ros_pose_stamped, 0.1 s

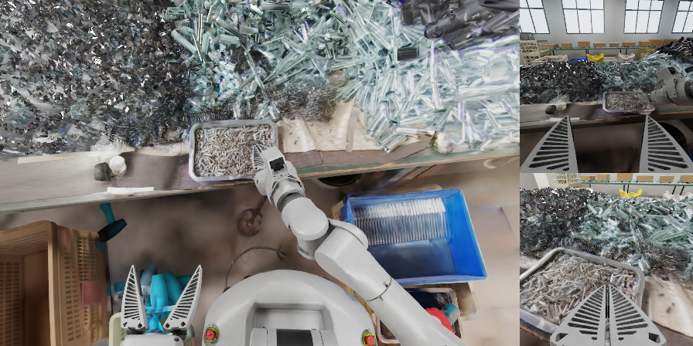R 667 107 28, 74 35 -58, 43 -90 0, 2. L 340 274 185, 93 4 -36, 4 -100 -1, 119. Camera 360 75 796, 30 3 -95, 3 -100 -2
right_pose: {position: {x: 0.6670, y: 0.1075, z: 0.0276}, orientation: {x: -0.868, y: -0.195, z: -0.447, w: 0.100}}
right_gripper: {position: 0.0022}
left_pose: {position: {x: 0.3396, y: 0.2742, z: 0.1846}, orientation: {x: -0.826, y: -0.012, z: -0.563, w: 0.014}}
left_gripper: {position: 0.1189}

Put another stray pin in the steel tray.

right_pose: {position: {x: 0.6671, y: 0.1072, z: 0.0274}, orientation: {x: -0.868, y: -0.194, z: -0.447, w: 0.099}}
right_gripper: {position: 0.0100}
